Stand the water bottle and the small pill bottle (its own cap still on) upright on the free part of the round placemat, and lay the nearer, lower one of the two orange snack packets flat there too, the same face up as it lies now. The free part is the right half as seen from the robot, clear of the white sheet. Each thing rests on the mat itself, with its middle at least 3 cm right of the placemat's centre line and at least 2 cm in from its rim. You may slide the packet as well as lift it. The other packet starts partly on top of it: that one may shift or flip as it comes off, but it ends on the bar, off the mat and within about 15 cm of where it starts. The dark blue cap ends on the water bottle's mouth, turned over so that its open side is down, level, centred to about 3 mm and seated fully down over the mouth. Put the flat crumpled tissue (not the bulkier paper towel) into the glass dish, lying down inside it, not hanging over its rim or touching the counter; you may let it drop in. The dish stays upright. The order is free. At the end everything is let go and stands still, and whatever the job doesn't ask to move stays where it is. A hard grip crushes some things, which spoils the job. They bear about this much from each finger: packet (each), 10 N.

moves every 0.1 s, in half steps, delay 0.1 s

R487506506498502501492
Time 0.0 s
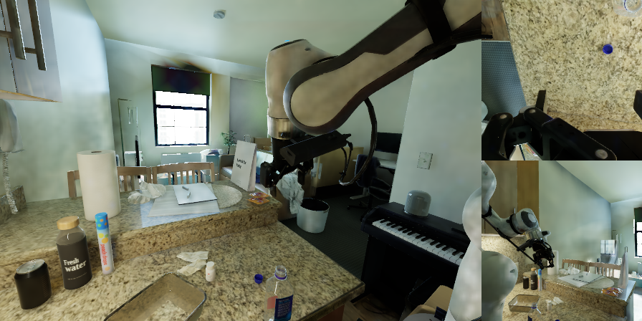C511 R533548375516594531411527464089e604452274

R475512512496504502492
R436528529491510504493
R400544546486514509500
R363568565481520511500
R341588580475524512500
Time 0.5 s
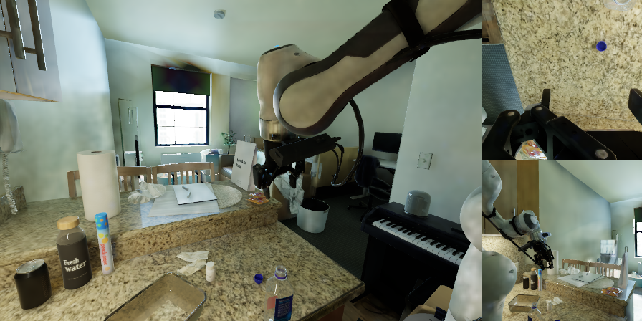C511 R524552378514595527408523467081e597450285

R331608587470524512500
R325622589471524513500
R329636588471524513500
R333644581473524513500
R342652577475524512500
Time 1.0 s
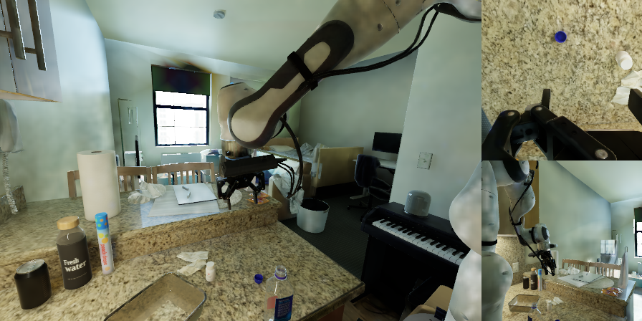C511 R498571391510599511403513477081e579451323

R348658572477522513500
R355664569479522512500
R363668565481520511500
R373658563484518508500
R381646561488516508500
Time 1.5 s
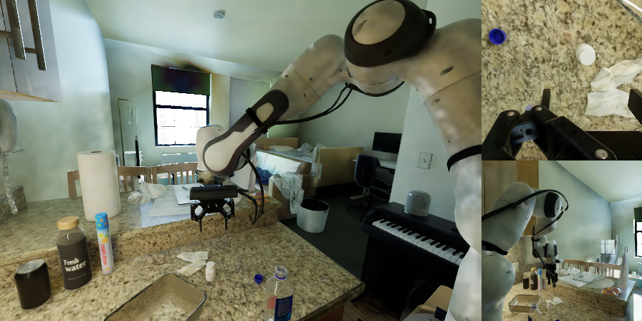C511 R473602401503600494401502489081e563473355

R405612552492514506500
R428580544497510503500
R454542534500508500500
R472516526
R484500518
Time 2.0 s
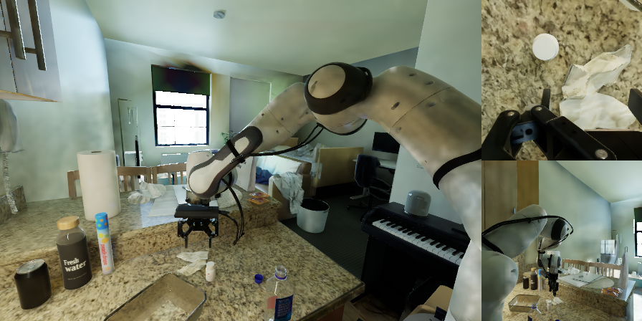C511 R462616406499599490400498494081e555489364

R493494514
R499494512505502496500
R502498508
R504502505
R504502500
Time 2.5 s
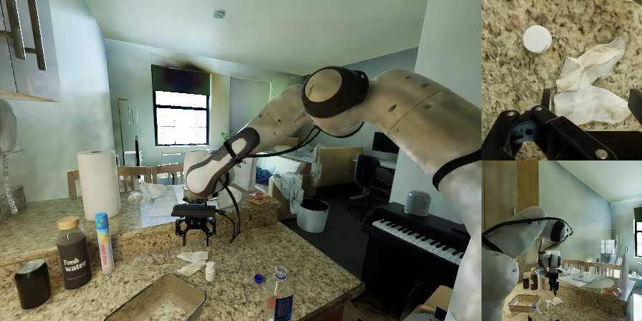C511 R462615408500600491400500495081e553490364

hold
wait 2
R500514504
R499530507
R498564514
R493592523
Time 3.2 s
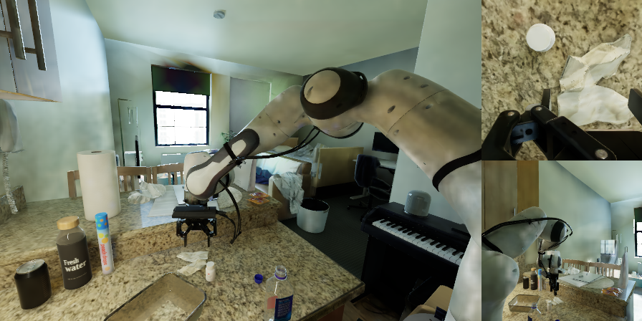C511 R463619409502600492400502495081e552494365

R488596521
R482590519
R480572514501498506500
R479556512501498506500
R481532511501496506500
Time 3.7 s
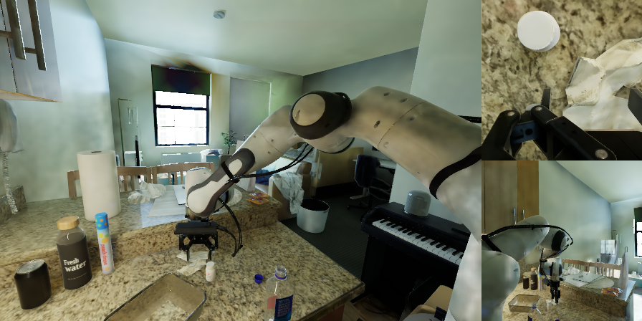C511 R464633410504599491400503496081e549502367

R483518510501496506500
R487514506501496506500
R491514504501496506500
R493514503501496506500
R493514503501496506500
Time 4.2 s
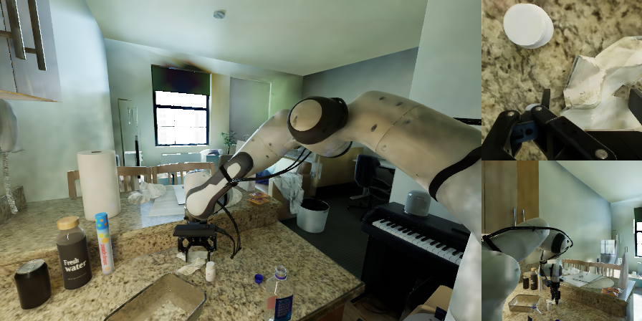C511 R462634411502600491400502496081e549504367

R493512503
R496512500
R496512500
R497512499
R497512499499498503460
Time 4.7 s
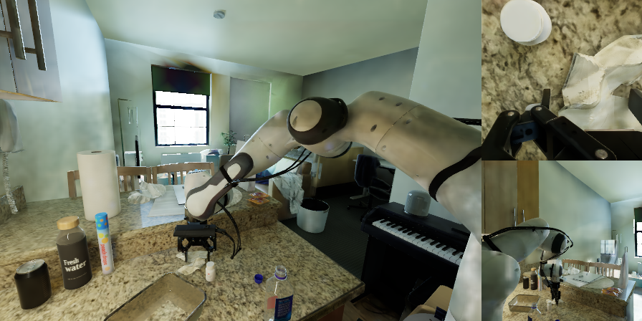C511 R462634411502600491400501495081e549504367

R497512499499498503460
R499512498499498503460
R507518497498500501460
R512522492497500499460
R512524488496500500460
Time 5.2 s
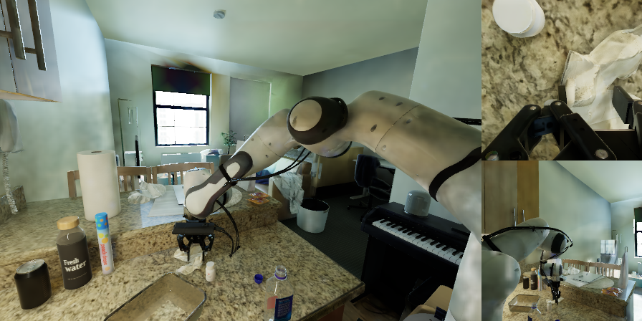C511 R460632413500600493400500495043e548504367

R514526487496500500460
R517532485495500498463
R524542480494500496478
R527544481494500496487
R527544481494500496487
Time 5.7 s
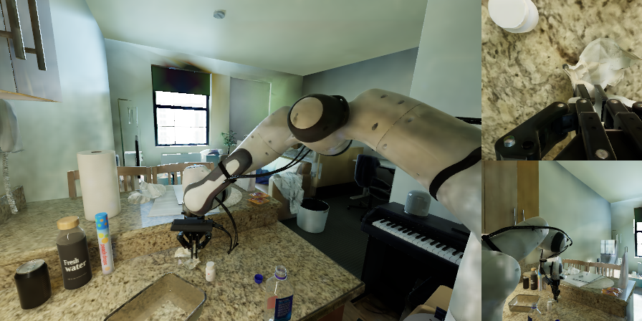C511 R458629414499600494400499494013e548503367

R527544481494500496487
R527544481494500496490
R527544481494500496490
R527544481494500496490
R527544481494500496490
